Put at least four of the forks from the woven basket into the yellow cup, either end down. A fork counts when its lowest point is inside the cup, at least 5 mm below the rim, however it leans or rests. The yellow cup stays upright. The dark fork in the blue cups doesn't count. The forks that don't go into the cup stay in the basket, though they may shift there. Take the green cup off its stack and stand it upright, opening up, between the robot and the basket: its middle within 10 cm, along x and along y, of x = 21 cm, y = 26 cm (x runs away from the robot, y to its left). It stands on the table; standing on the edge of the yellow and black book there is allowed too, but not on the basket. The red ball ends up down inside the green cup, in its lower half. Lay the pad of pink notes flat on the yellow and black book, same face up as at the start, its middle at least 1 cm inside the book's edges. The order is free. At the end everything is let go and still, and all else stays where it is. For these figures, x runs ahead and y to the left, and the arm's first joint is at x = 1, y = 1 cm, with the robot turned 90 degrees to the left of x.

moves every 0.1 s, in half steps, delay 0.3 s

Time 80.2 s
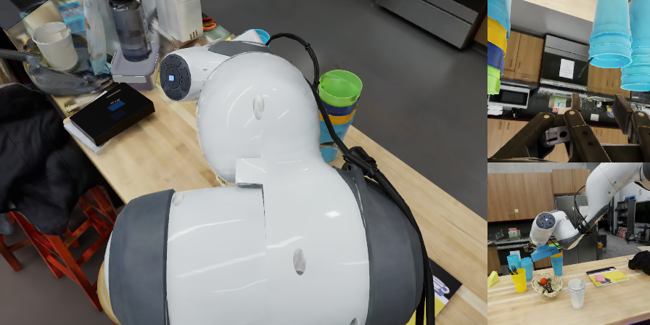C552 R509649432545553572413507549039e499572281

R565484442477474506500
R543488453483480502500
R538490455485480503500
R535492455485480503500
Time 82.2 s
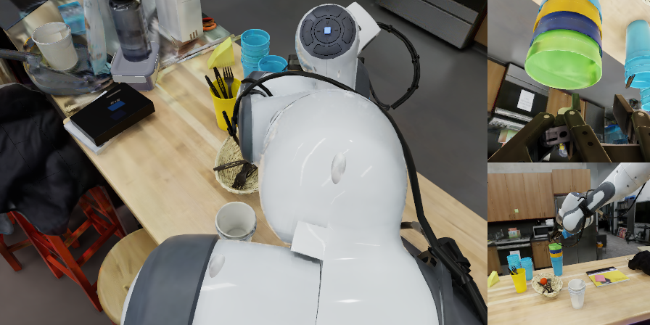C552 R537641417518573566402508518039e505569266

R490500488
R496500491
R498502495
hold
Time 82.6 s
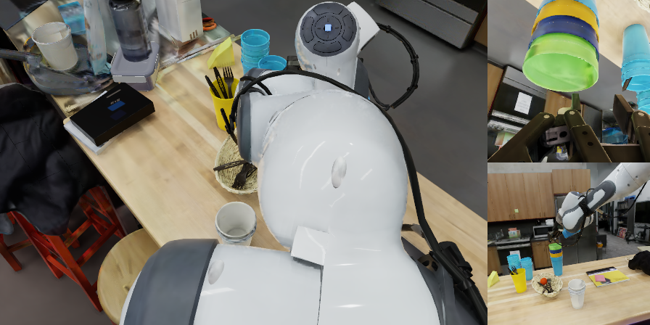C552 R536641416517574565402507517039e505569265

hold
hold
R503500504
R503500504
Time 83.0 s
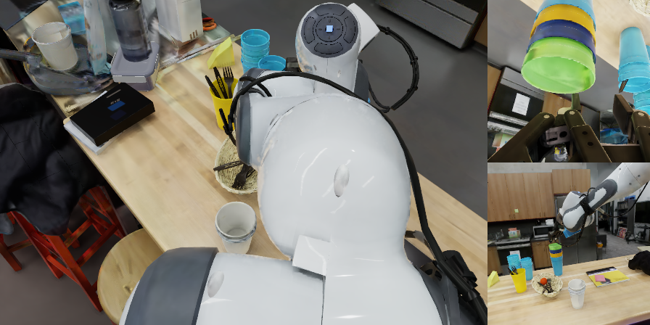C552 R536641415516574565402507516039e505569264

R503500504
R500500504
R500500504
R500498504
R501514514
R501530523
R504544531
R504552539
R506548540
R507540538
R507532538
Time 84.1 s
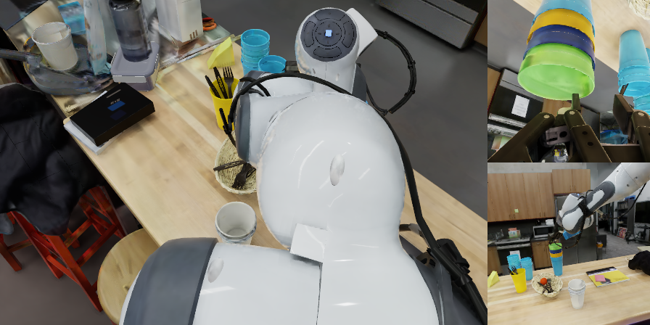C552 R535645416515575565401506516039e505569267

R508526536
R507516529
R507508524
R506502519
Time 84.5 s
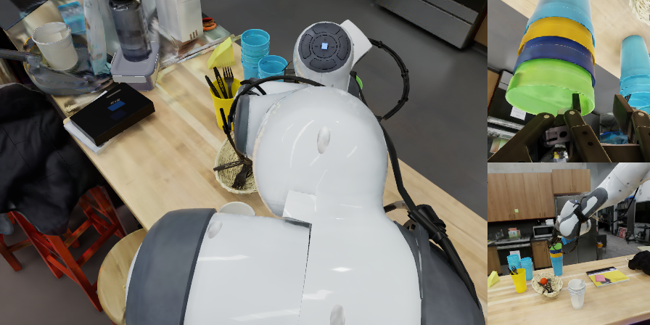C552 R536652419515575564401506516039e504570272

R505498516
R504496514503500499461
R504498514503500499461
R504500514501500498465
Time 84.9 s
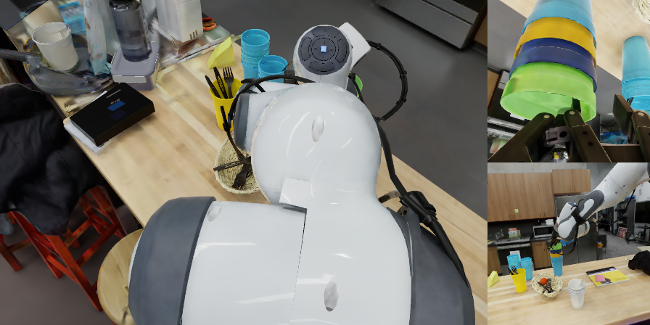C552 R536654421515575564401506516039e504571275

R502502510501500498474
R502502505500500500484
R501500503500500500493
R501486498500500500495
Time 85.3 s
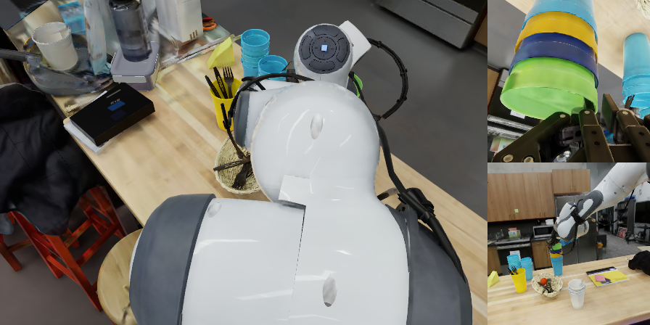C552 R536653422516574565402507516011e504571276

R501470498500500500495
R499452497500500500495
R498436495
R498412490
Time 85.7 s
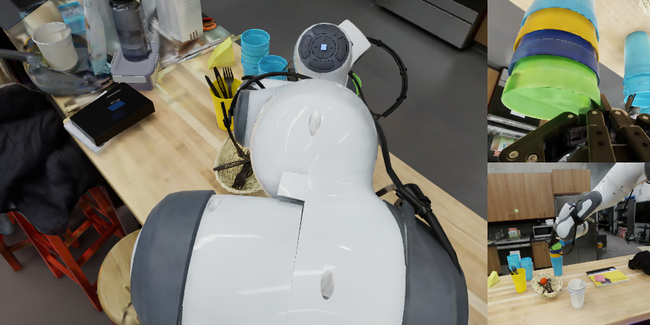C552 R537653423516574565402507516005e504571277

R497390485
R496374482
R494368481
R493370471
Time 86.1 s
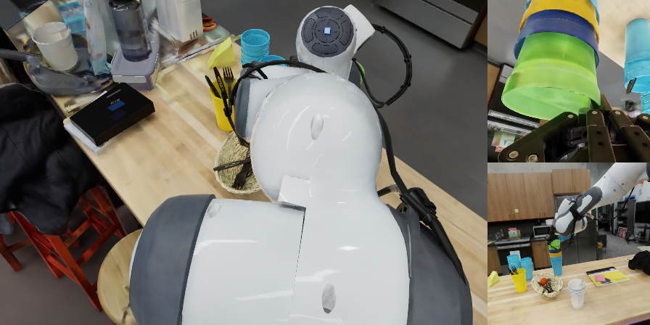C552 R537645425516573566402506516005e504571275

R495374463
R494392444495502497495
R491408427495502497495
R494442435495504497495
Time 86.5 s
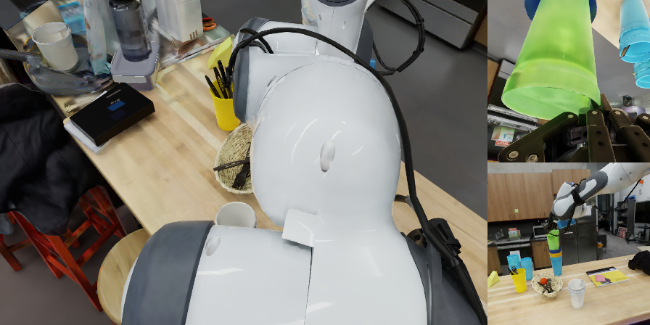C552 R536626425514573567401505515005e504569269

R498470449495504497495
R501492464495506497495
R501504473495506497495
R502508476496506498495
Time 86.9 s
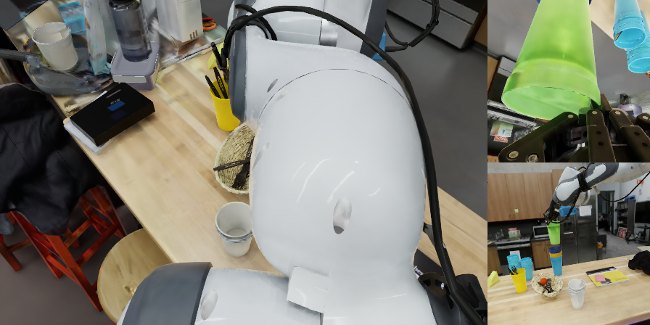C552 R535612419514573567401506514005e504569261

R501506478496506498495
R502502479
R501498482
R500496487
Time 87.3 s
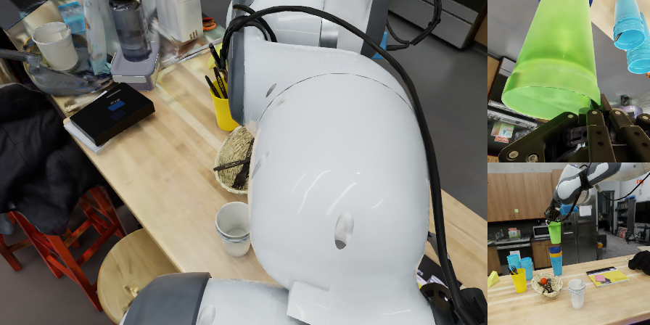C552 R535612418515574566401507515005e504568260

R499498493
hold
hold
R500502504
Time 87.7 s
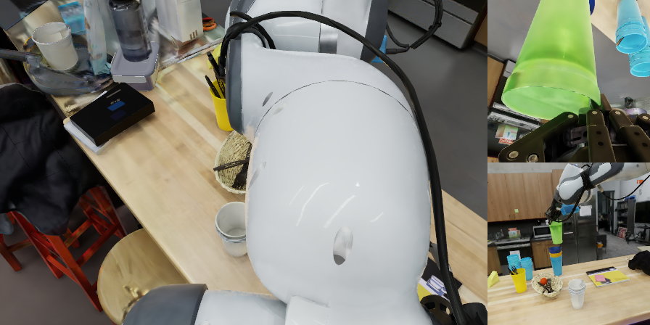C552 R535612415516574565402507516005e504568258

R500500504
R500500504
R500500504
R500500504
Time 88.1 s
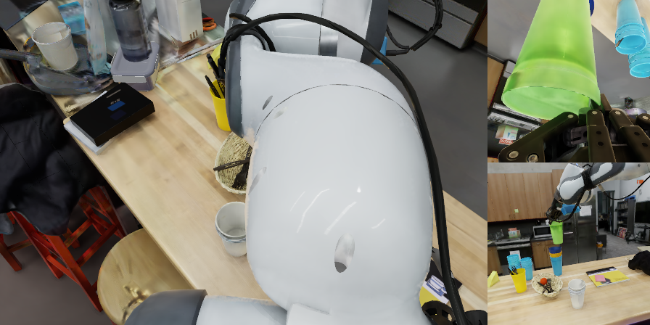C552 R535612415516574565402507516005e504568257

R500500504
R500500504
R502500505
R499500502e501500503
R490504497498502504495e499500497
R476510485496506507495e497500489
R461518472493510512495e492500477
R448524454490516515495e488500464
R437528435487520516495e484500450
R432532416487526516495e480502435
R429536400485530515495e476504426
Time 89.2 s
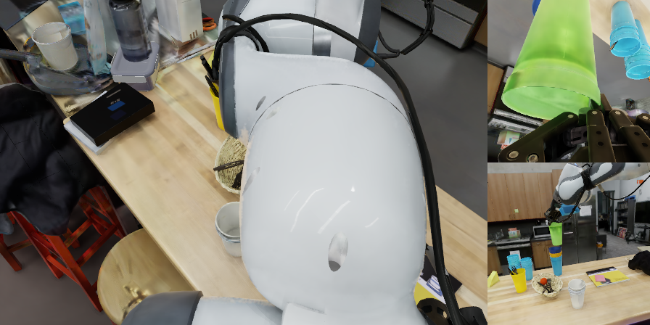C552 R531614414515576563402504519005e503568257

R430542390485536515495e472506417
R435546379484540512495e467510414
R444550372486546509495e463512412
R453554368487550502495e460516410
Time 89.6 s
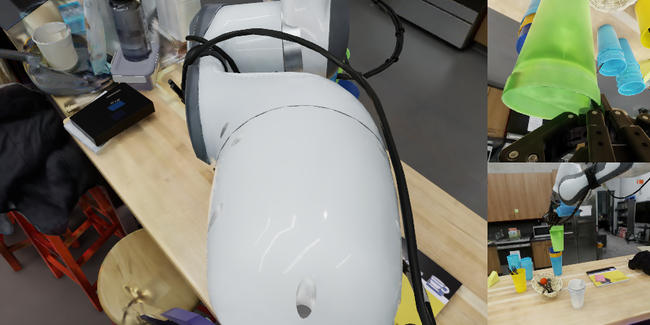C552 R520619405516582555405498532005e500568251

R464556365489554499495e455520410
R476556362492556494495e452524411
R490554363495558488495e449528414
R502550365500560484495e447532417
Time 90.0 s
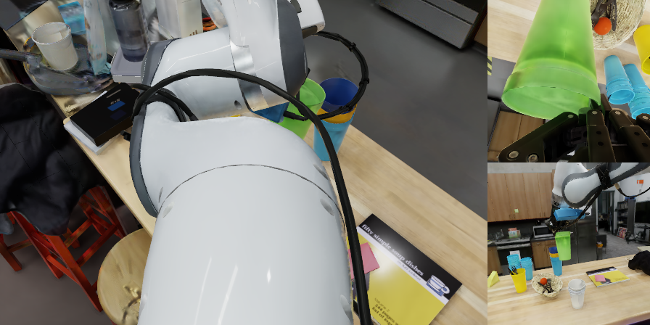C552 R510627389524587543415497553005e495570241

R513546371501558480495e447534422
R521540380505556478495e447536426
R528534388508554477495e449536434
R531528399511550476495e452536440
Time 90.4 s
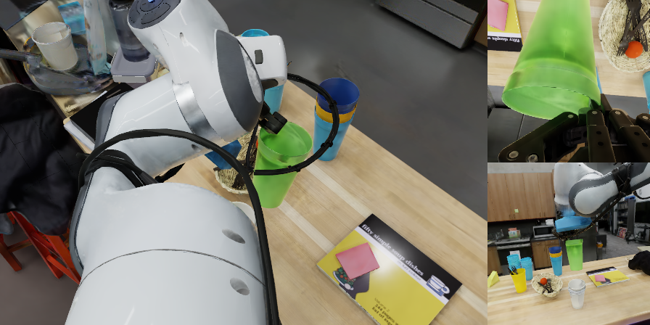C552 R507635373538587531432503573005e490572232

R532522411510542478495e458534448
R529514425509536480495e463532455
R524508438509528484495e470526463
R518504458506518489495e478520473
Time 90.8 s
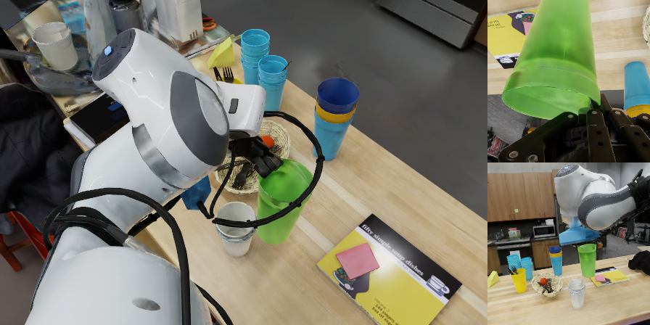C552 R510641355556580519459508591005e482577224

R510500473504510493495e486514479
R507498483
R501498489
R500498491
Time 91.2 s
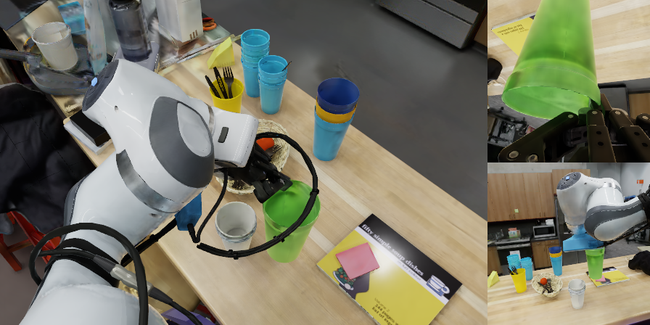C552 R514643347565575513472507596005e478579220

R499498493
R499498493
R499500493
R500500496
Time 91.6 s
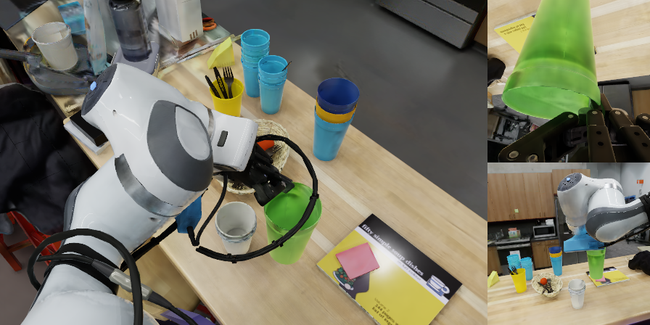C552 R514643347566574513474507596005e478580219

hold
hold
hold
hold
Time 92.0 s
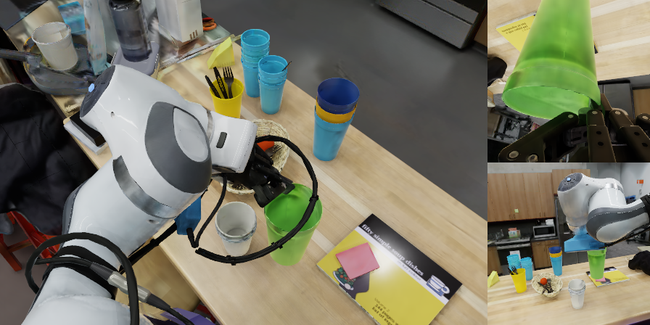C552 R514643346566574513474507596005e478580218

hold
R497532501
R497562501
R496560503
R496576507
R497584510
